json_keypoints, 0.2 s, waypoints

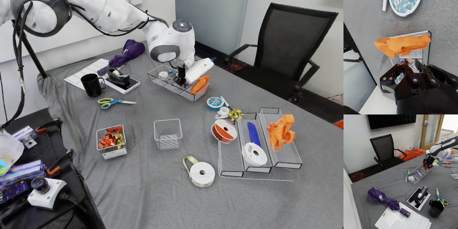R 794 -58 59, 26 24 -93, -96 1 -27, 33. Camera 261 -711 615, 41 62 -67, 81 -59 -5
{"arm": {"points": [762.7, -86.3, 171.7, 820.0, -58.0, 66.7, 768.6, -57.6, 52.3]}}

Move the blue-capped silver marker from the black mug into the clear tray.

{"arm": {"points": [765.4, -83.7, 176.6, 826.5, -55.0, 73.2, 770.9, -54.5, 56.7]}}
